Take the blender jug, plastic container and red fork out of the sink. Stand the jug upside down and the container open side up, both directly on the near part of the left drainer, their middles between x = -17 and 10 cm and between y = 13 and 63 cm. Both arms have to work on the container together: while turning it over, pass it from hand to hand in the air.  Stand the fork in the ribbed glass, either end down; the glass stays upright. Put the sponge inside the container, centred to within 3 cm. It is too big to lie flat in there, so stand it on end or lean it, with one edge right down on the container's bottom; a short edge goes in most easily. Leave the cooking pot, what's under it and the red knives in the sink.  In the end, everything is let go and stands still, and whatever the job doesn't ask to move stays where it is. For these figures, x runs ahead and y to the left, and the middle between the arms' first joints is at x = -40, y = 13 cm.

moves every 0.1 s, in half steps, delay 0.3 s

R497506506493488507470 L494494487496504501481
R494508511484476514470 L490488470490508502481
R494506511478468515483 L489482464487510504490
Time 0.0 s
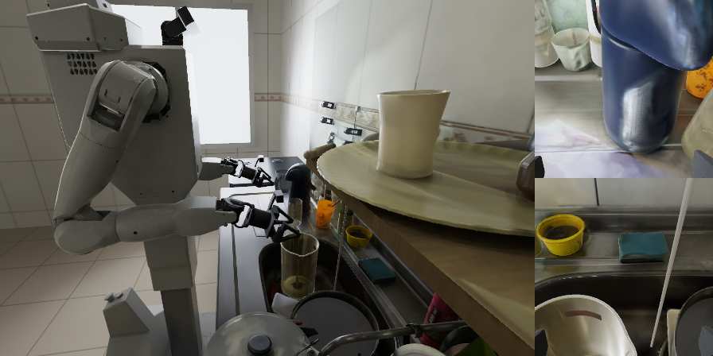C520 R523606437592536515516501401090e366596416 L504610555591540513514501401089e348595528

R499498508476468511500 L485482465489510504500
R499498510478468511500 L485484465489510504500
R496502514478468513500 L485484463490512502500
R496502514478468513500 L486486461487512504500
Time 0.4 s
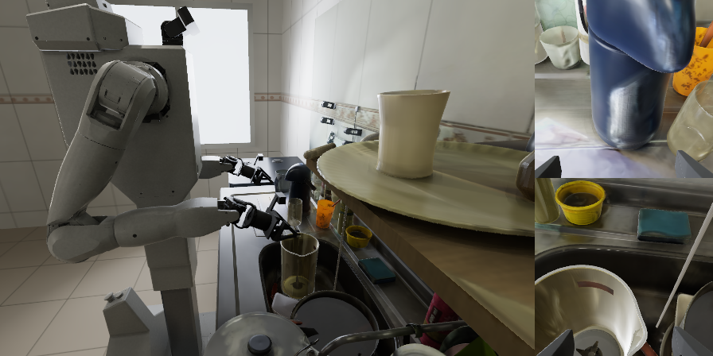C520 R521610439584548526532495405058e369596406 L503608552591542508511496401069e347595528

R497500510478468513500 L486484461487510504500
R499500510478468513500 L485484463487510504500
R499502510478468513500 L486482461487512504500
R499502508478468513500 L485484463489510504500
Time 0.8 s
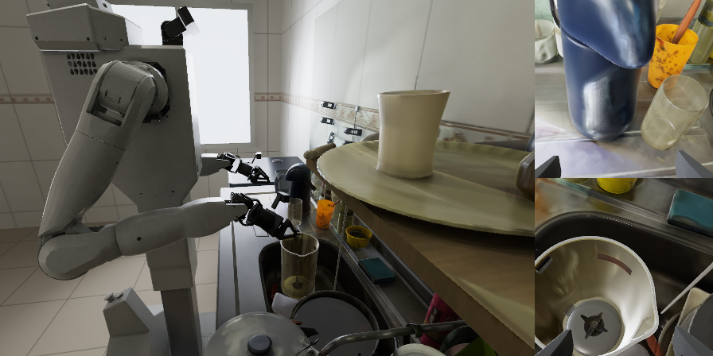C520 R519612441571561536552488416059e379594388 L500605546590544499504490401069e345594528

R499504506476468513500 L485482463490510502500
R501504506476468513500 L486484461488512502500e489494517
R503504507478468513500 L484484461487512504500e489494521
R506502503478470511500 L483484465489512504500
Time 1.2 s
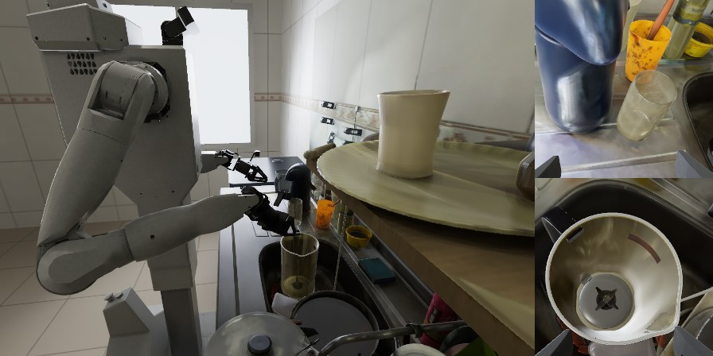C520 R517615444554574541571486431059e394590371 L498602540588546491499483401069e343593529

R504502501476470511500 L485482465489510504500
R501504504476470513500 L486484461487510504500
R493510521479470519500e544536555 L486482461487510504500
R488514526478466523500e574508519 L484482461487512504500e492496523
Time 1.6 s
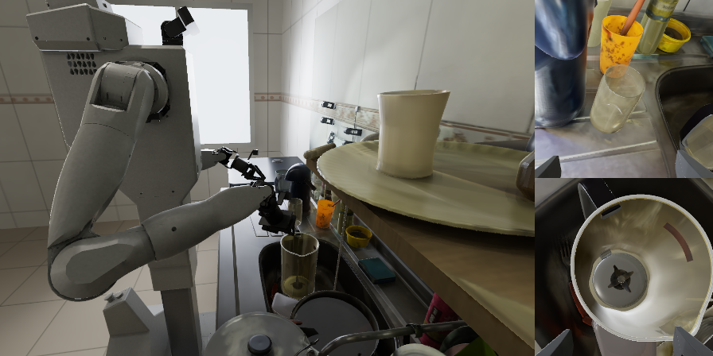C520 R516617446537584540586486451059e410584360 L495600534586547482493476403069e342592531

R501504518477466517500e596484492 L484482461488512502500e492496529
R514498504478468511500 L485484465491512503500
R514498498481472507500 L486488474493508505500
R511498496485478506500 L489486476491506503500
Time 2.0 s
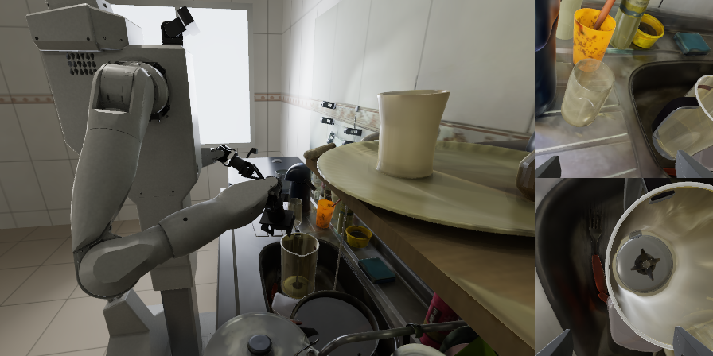C520 R512621450516592534595494471059e419587365 L492596527584547472487467406069e341592532

R509496497492488501500e523500508 L494488483494504501500e498498526
R507498497492490501500e514506512 L494492483494504501500e497496536
R491508507493488507500 L492494483496506501500
R490508511493486509500 L492490483496506501500
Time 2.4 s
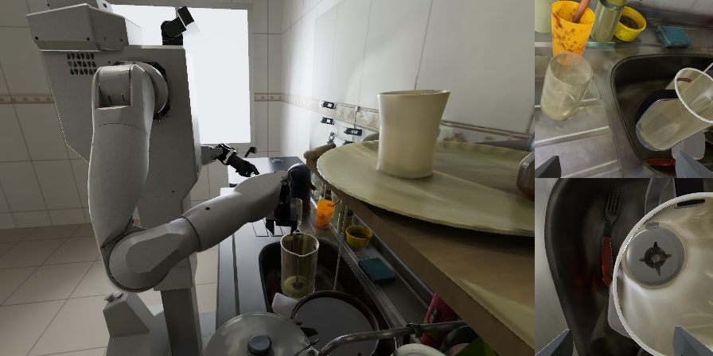C520 R513620450505597526599498487059e433583363 L490595523581548467484464408069e340591535

R505496505491486503500 L493488481494506501500
R508496501492486501500 L493490481494506501500e499496532
R509496497494492499500 L494494485496504501500e499496532
R505498495 L495496491
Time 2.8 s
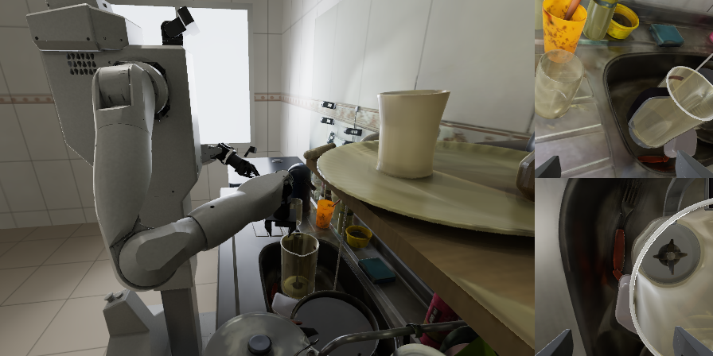C520 R511623452497598521600504495059e437583364 L489594521580548464482462409069e340591540

R503498496 L499496496
R496502497 L501494496
L501496496
L499496494
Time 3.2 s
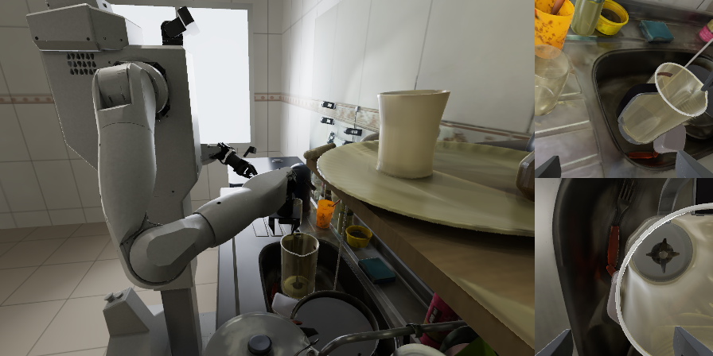C520 R513621452497598519600503498059e441582364 L488593518579548461480460411069e339590543

L499496496
hold
hold
hold
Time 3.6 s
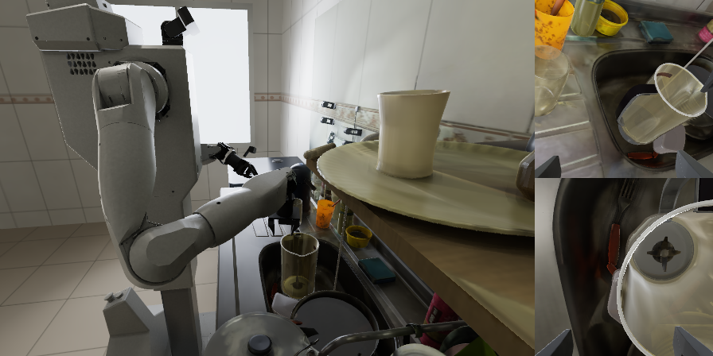C520 R513622452497598518600503499059e441581364 L488593518579547461480460411069e339590543

hold
R496528501502500500485
R493554505502502500485
R485566504502504502492
R487542508
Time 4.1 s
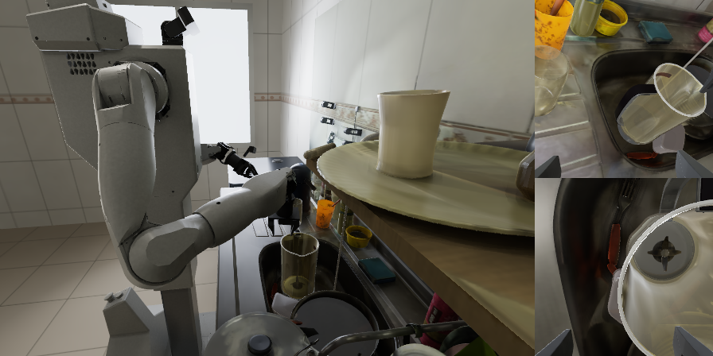C520 R513622452498598518600503499056e440582364 L488593518579547461480460411069e339590543

R493532509
R499530508
R503530509
R501524506
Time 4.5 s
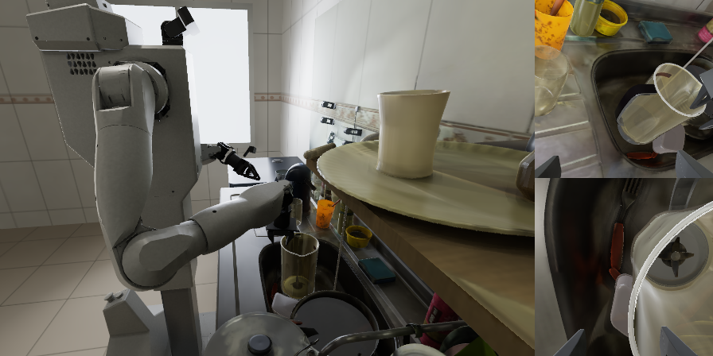C520 R510632451497598518600503498044e435585366 L488593518579547461480460411069e339590543

R499520506
R499518506e487516520
R499516506e487516522
R495518509
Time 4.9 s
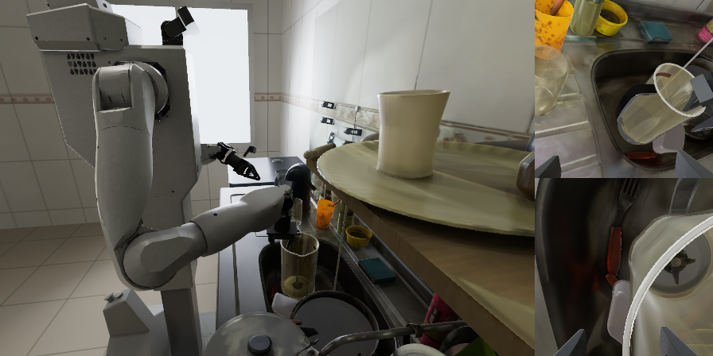C520 R511637452498598518600503498044e434587368 L488593518579547461480460411069e339590543

R497516506
R502510502
R502506500500500500460
R502502500500500500460
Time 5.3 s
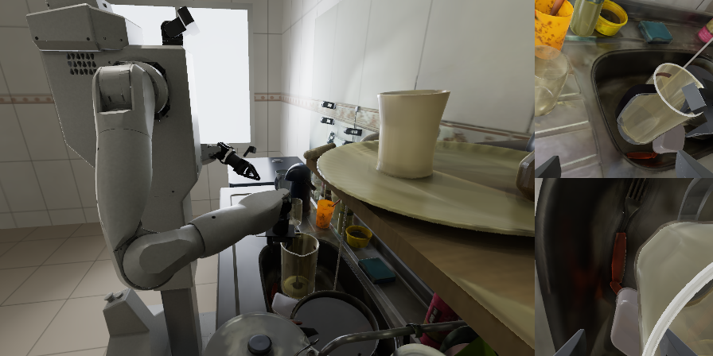C520 R510640454497598519600504499044e432589371 L488593518579547461480460411069e339590543

R504500501500502500471e497506510
R502500500500502502491e497506508
R498502502500500502495
R500500502500500500495
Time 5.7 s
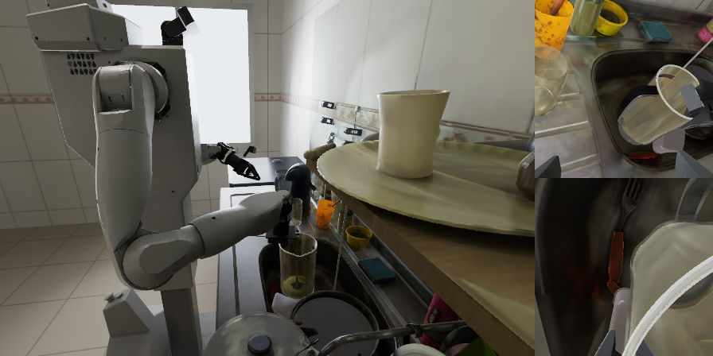C520 R511641454498598518600503499007e432589372 L488593518579547461480460411069e339590543

R502500498500502500495
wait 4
R501470504
R505442509
R509418509 Le501496531
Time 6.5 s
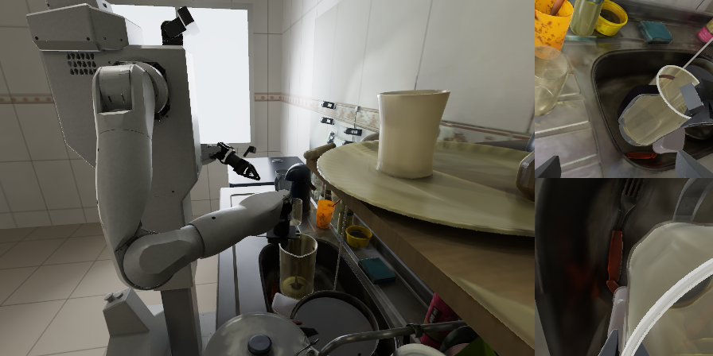C520 R511641454497598518600503498006e432590372 L488593518579547461480460411069e339590543

R521430509501498492495 Le502494541
R532426503502498488495
R524422502501498490495
R518410505503498490495 Le503494535
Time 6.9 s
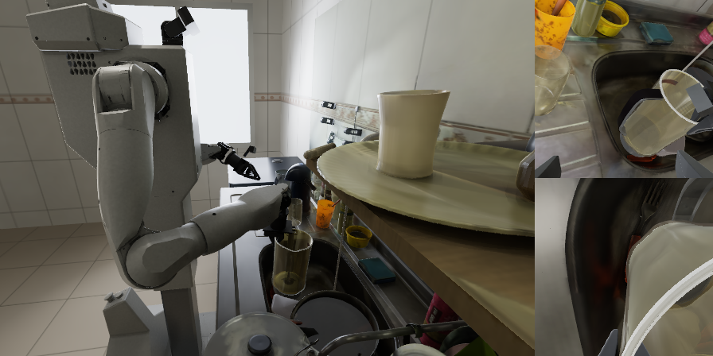C520 R507635456492598518600509498006e434588371 L488593519579547461481459411069e339590544

R519430505501498490495 Le503492547
R517432494505492479495e504478470
R508426487511484467495
R499430482516480462495 Le506494537
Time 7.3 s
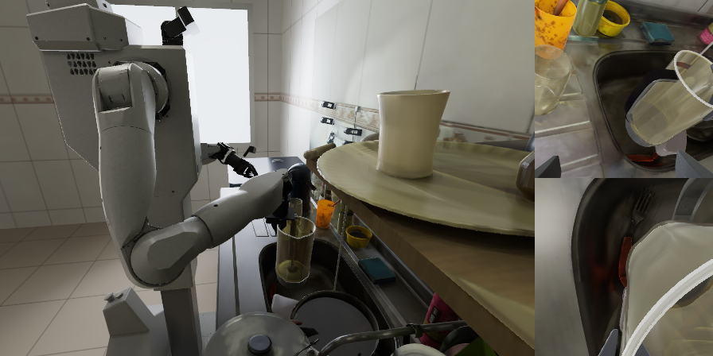C520 R509622457494598520600506500006e438585368 L488593518579548461481459411069e339589549

R491450480514480464495 Le507490550
R484470483513480468495 L501500494490506502491
R483470489515480468495 L502502486477508507491
R493472493515482466495 L505500479468508509494
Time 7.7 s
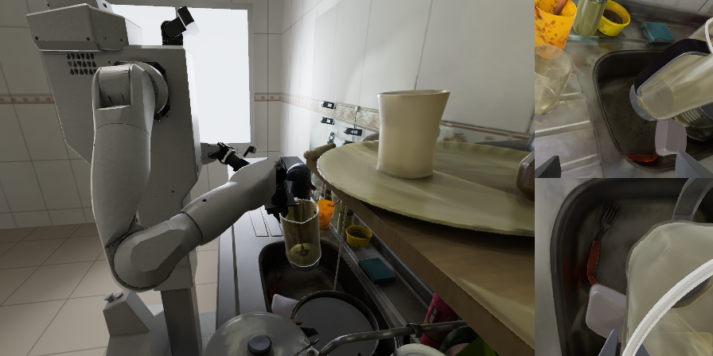C520 R512610454513595528598485509006e433582362 L488593519579548461481459411069e340588553

R503472494514482462495 L508504485472506510500e523500538
R502480498514480464495 L508502487472506510500e524496556
R504482503514480464495 L505504491474510510500
R505484507516480464495 L504508488474510510500
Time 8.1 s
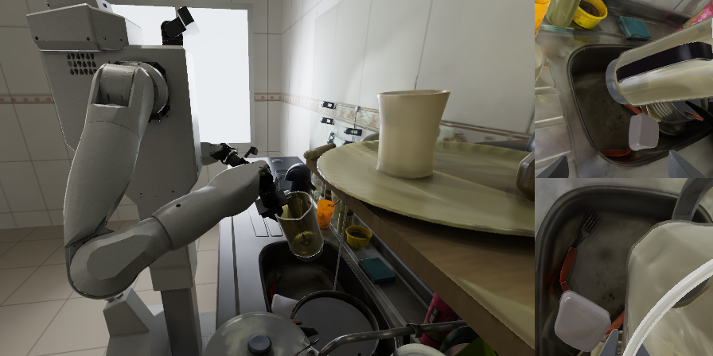C520 R509607452527588540591464518006e419580356 L488592515575543449477445420060e342589557

R507484507516480464495 L506504485472508510500e522494544
R509482507516482464495 L506504485472506510500e523490560
R509484505516482464495 L506506489474508510500
R511482506516482462495 L505510493474508510500
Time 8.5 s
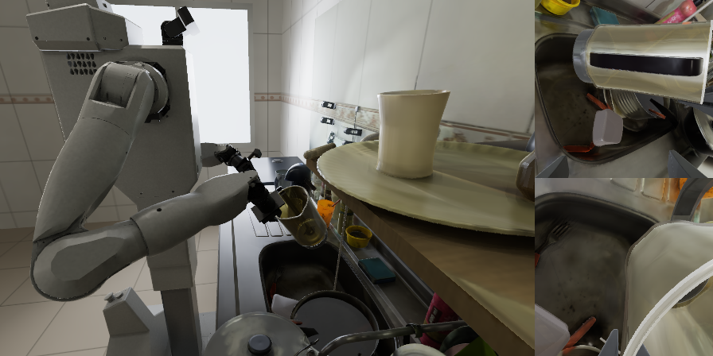C520 R509606452539576553578443525006e408577351 L489592512568536437476429434060e346589563

R511482506516480462495 L508506489472508512500e527492549
R511480508518480464495 L508504487472508512500e531486563
R511478508518480464495 L506506489474510510500
R511476508518482462495 L507510493476508511500
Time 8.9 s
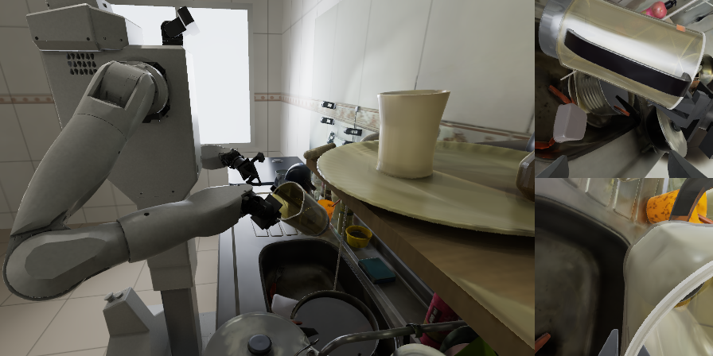C520 R510606453547560565559424527006e401574348 L490592509562526426477416451060e350589569

R511474508518482462495 L508508489474506512500e528492541
R511474510520482465495 L506504485472506512500e533486549
R511474510520480465495 L504508488474510512500
R510474512520480465495 L510510500478508511500
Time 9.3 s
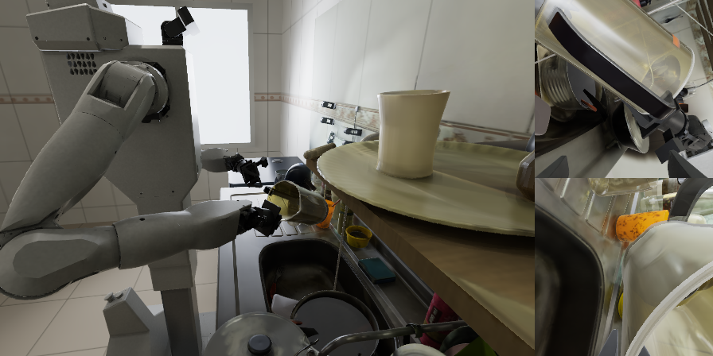C520 R511607454549542576537411526006e398572347 L491591506556514418479407470060e355588575

R512470512520482465495 L511506494476506513500e534494531
R513468510516490476495 L507506491482504509500e530484545
R513468510516488476495 L503510494487506508500
R510466512519484468495 L510510503482504509500
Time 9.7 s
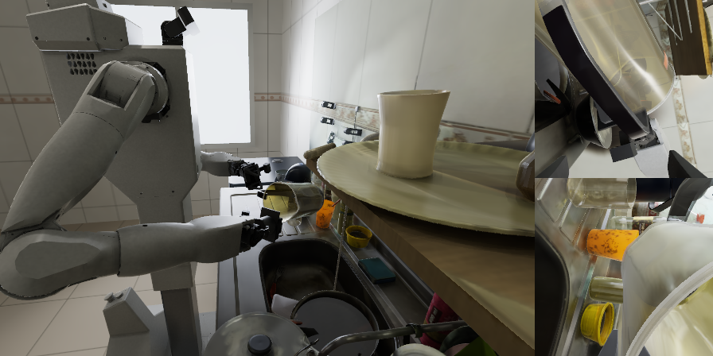C520 R512607454545525586513403521006e399573348 L492591502550500413484402490060e360588580

R511466510518488476495 L508508499484502510500e526490528
R511468508512496488495 L505508497495500505500e520486531
R509468505509500493495 L499512504
R507466505509500493495 L508504515
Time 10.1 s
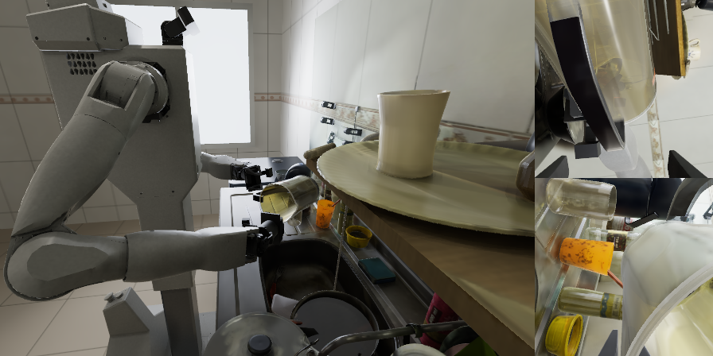C520 R512607455539512591497401515006e401575349 L492591500546490412487401505060e364587584

R505466507509500495495 L503506505
R505466507509500495495 L502508502
R505472505507498495495 L500508502
R506482503 L501504504
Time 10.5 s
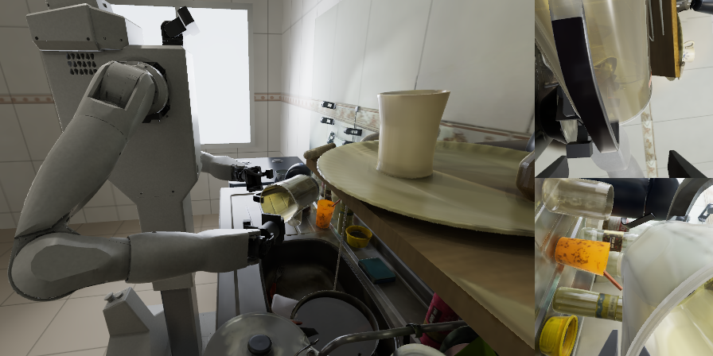C520 R513607455539511592495401514006e402575350 L493591500546489412488401506060e366586586

R504492501
hold
hold
hold
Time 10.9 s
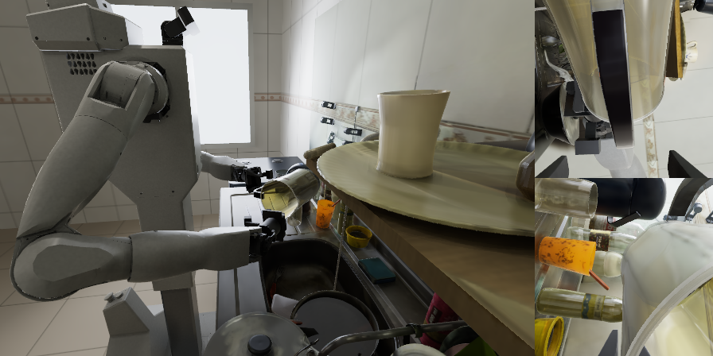C520 R514603456538507592492401510006e402576350 L492592500546490412489401506060e367586586

L514496474495502503490
L528494450493504507490
L534488438491504507495e552528477
L525484457491502503500e543512496
L520490473
L523496481
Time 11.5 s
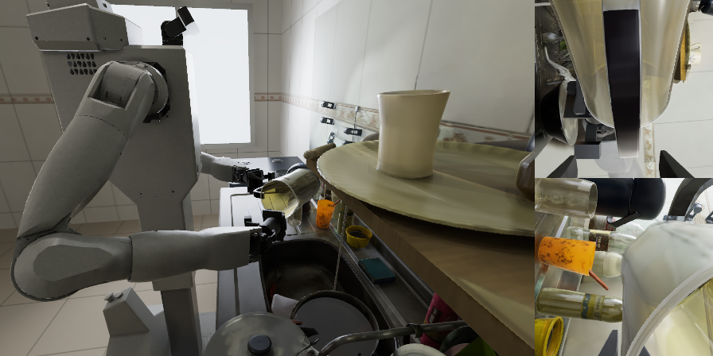C520 R514603456538506592492401510006e402576350 L495592494545490411493401508049e370588585

L518500474
L514492472e525508494
L510494475e524504502
L510496485
